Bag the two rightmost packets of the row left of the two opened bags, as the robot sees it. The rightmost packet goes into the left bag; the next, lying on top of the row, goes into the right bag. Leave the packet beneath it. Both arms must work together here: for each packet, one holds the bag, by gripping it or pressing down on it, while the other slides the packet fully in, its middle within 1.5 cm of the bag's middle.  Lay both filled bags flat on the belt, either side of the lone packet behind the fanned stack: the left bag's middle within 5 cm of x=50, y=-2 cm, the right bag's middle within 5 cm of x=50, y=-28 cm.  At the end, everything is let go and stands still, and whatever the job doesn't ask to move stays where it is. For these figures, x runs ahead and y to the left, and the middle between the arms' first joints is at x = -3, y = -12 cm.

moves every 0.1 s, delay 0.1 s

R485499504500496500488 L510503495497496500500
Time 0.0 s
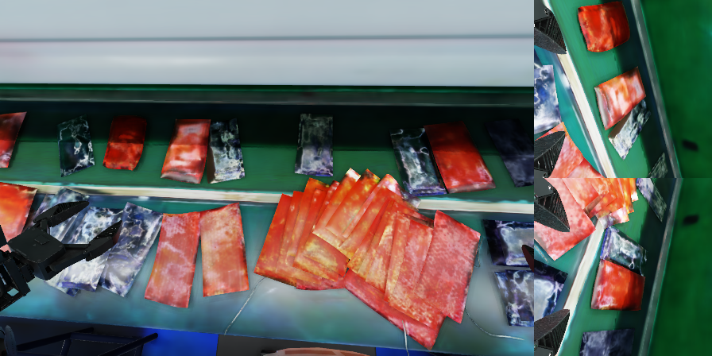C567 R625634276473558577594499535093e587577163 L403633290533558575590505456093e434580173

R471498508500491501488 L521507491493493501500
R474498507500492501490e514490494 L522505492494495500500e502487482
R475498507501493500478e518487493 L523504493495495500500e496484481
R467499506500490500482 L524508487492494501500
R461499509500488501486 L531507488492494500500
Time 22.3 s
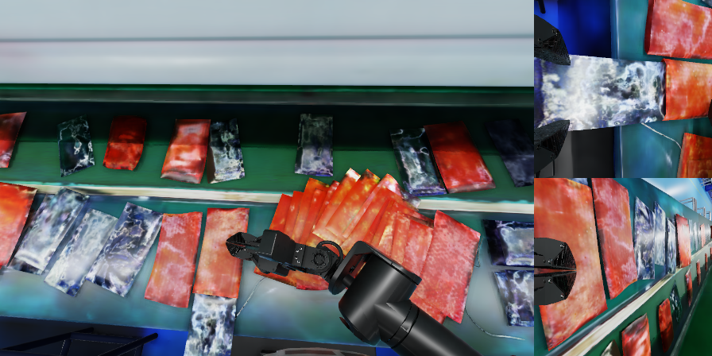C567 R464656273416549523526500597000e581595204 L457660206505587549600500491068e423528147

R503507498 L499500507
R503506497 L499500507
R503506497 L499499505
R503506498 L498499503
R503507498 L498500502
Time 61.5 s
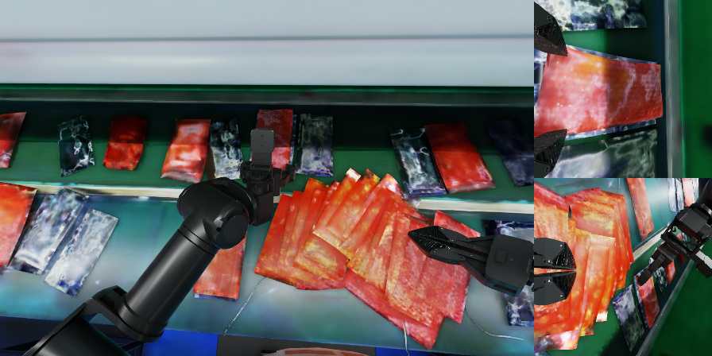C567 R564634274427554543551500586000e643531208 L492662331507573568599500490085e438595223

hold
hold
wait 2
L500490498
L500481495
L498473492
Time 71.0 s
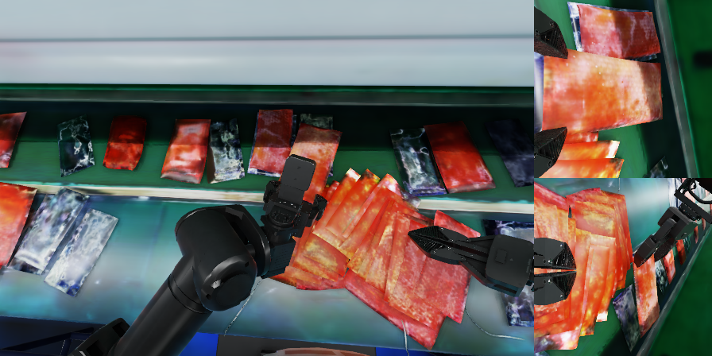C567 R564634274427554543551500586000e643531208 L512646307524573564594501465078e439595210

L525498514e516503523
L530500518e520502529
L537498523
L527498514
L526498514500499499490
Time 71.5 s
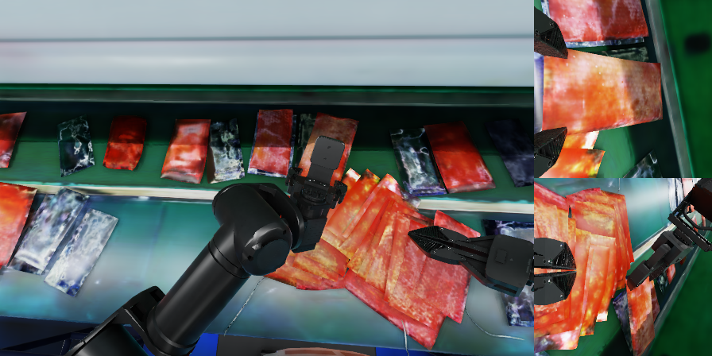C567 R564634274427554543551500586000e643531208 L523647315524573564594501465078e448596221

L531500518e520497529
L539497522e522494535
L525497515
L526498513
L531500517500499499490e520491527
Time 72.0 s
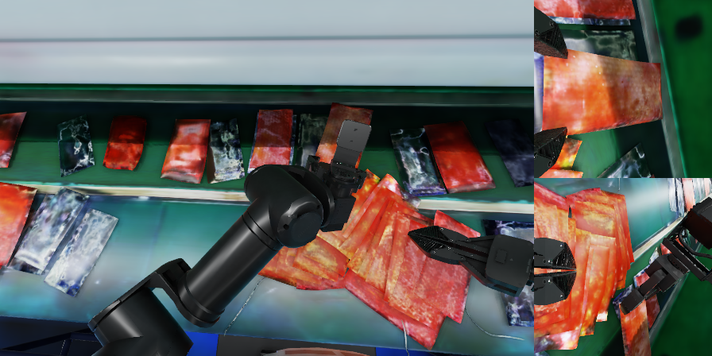C567 R564634274427554543551500586000e643531208 L535647323523573564594501466078e457594233

L538498521e522487536
L526497514
L520508508
L519518506
L518519505e507489524
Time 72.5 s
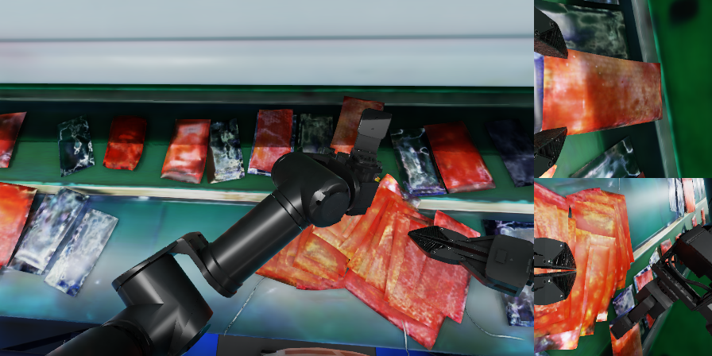C567 R564634274427554543551500586000e643531208 L546651330522573564595500468078e463591243

L516514506e506488523
L508509506
L503509502
L505508500
L507507500e503495509
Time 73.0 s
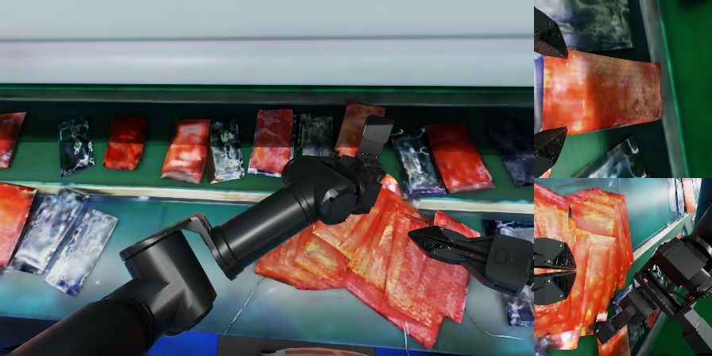C567 R564634274427554543551500586000e643531208 L549657332522573564595500467078e465588250

L508505499e503494510
L505503501
L501505501
L502505501
L504504500
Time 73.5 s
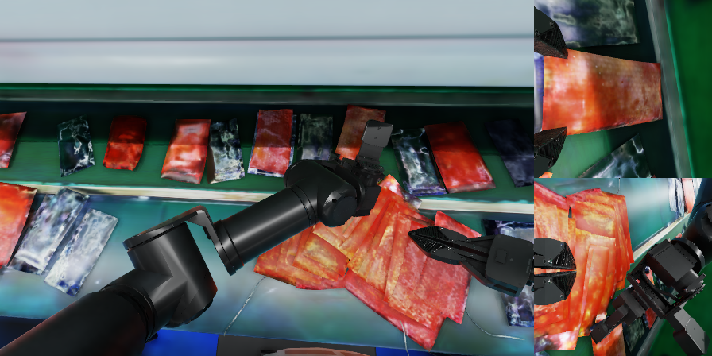C567 R564634274427554543551500586000e643531208 L550662332522573564594500467078e465586252

L506503499e503495508
L507500498e502495507
L504500499
hold
hold
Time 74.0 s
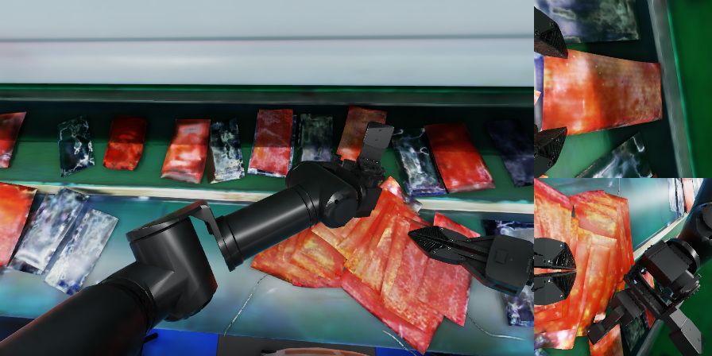C567 R564634274427554543551500586000e643531208 L552662332523573564594499467078e466585254

hold
hold
L500500500500500501514
L501500500500500500514
L501500499500500500513
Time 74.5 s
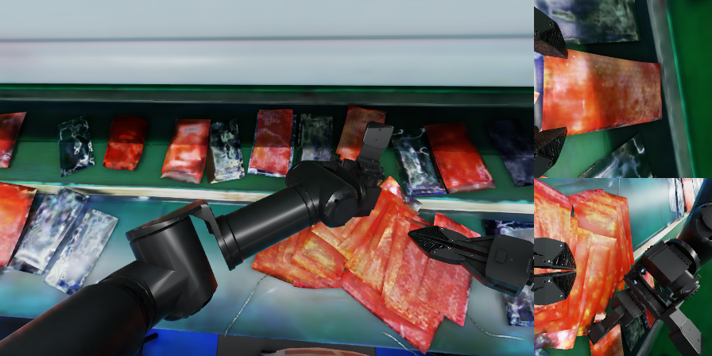C567 R564634274427554543551500586000e643531208 L551663333522573564594500467082e466585254

L502499499500500500507
L502499499
L502499499
L502499499
L502499499
L501491497
L499483495
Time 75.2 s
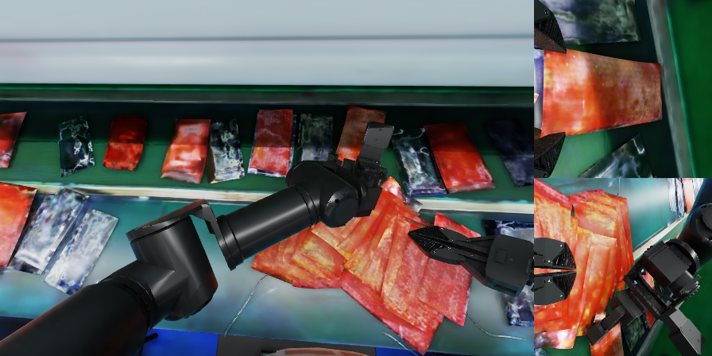C567 R564634274427554543551500586000e643531208 L552662332522573564594500467092e465585254

L495478494
L489479495
L485475485
L479472477e466504497
L476472471e464504495
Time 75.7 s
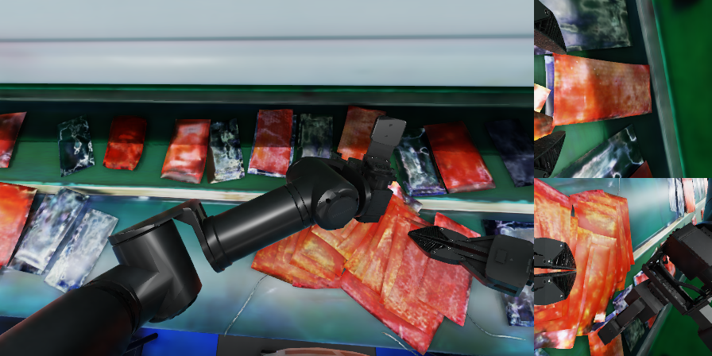C567 R564634274427554543551500586000e643531208 L550649326522573564594500467092e459586253

L476472470
L481477473
L484482480
L488491492
L493499499
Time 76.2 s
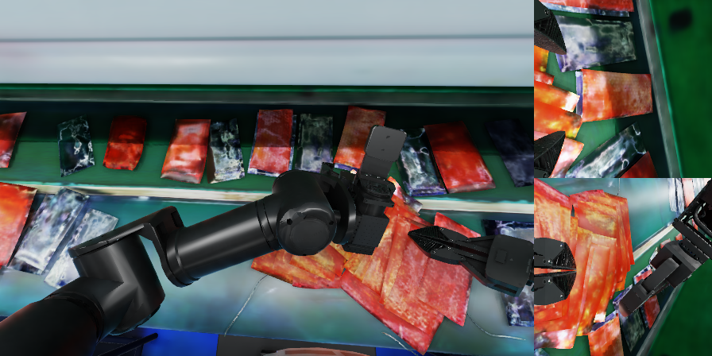C567 R564634274427554543551500586000e643531208 L542638313523573564594500467092e447588250

L494502502
L495502502
L495502501
L495502501
L496502501
L498501501
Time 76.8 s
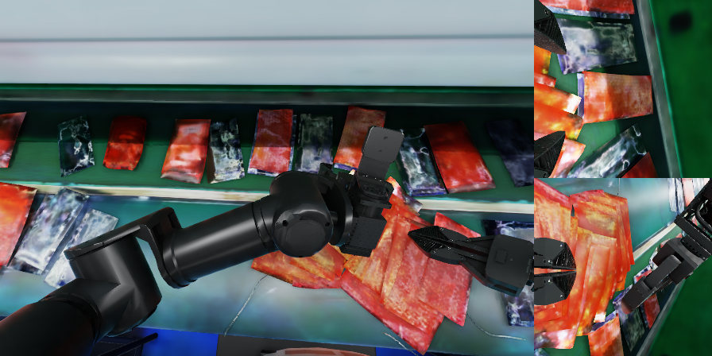C567 R564634274427554543551500586000e643531208 L541637313523573564594500467092e446588249

hold
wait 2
R500500500500501499540
R500500500500501499540
R499500498499500500540
R500501499499500500540
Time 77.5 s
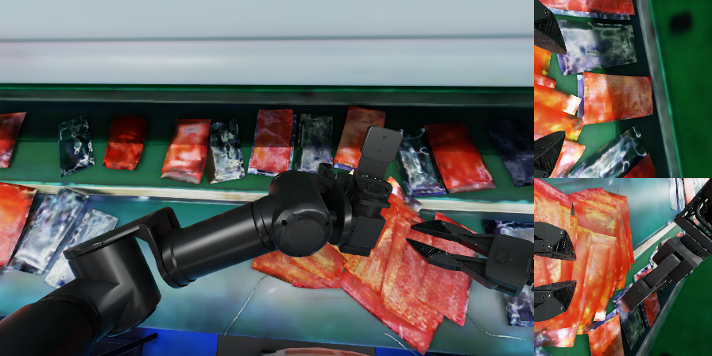C567 R564634274428554543551499586031e643531208 L541637313522573565594500467092e446588249

R501501500500500500540
R500500501500500500540
R500500501500500500531
R500500500500500500519
R500499500500500500509
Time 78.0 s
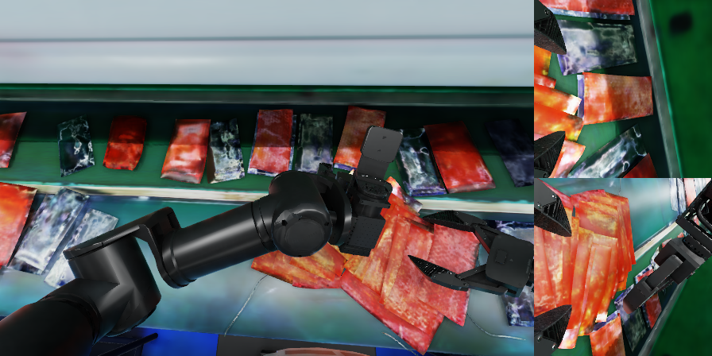C567 R564635274428555543551500586087e643531208 L541637313522573565594500467092e446588249

R500499501
R500500501
R500500500
hold
hold
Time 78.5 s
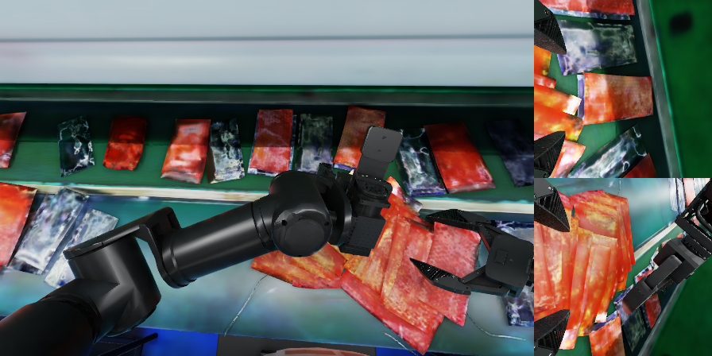C567 R564634274428554543551500586093e643531208 L541637313522573565594500467092e446588249

hold
hold
hold
hold
hold
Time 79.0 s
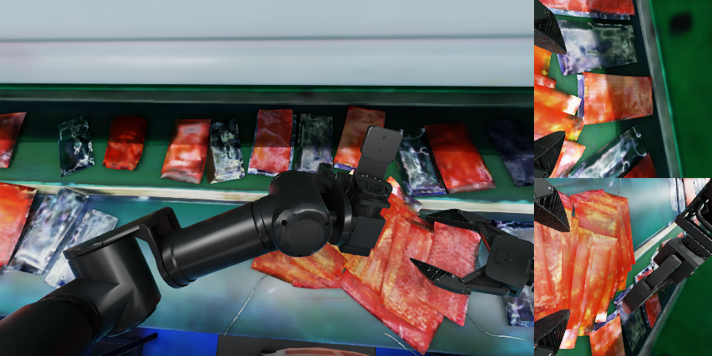C567 R564634274428555543551500586093e643531208 L541637313522573565594500467092e446588249

hold
hold
hold
hold
hold
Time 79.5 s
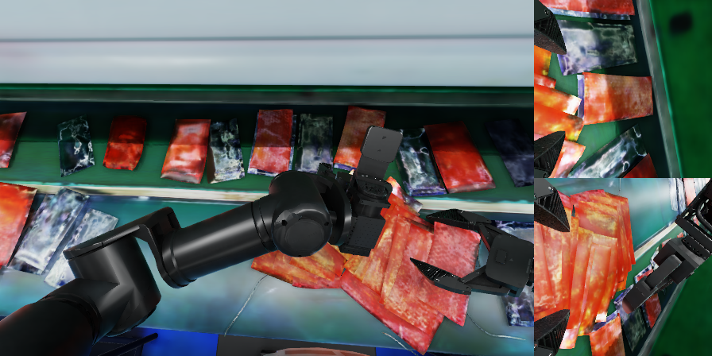C567 R564634274428555543551500586093e643531208 L541637313522573565594500467092e446588249

done
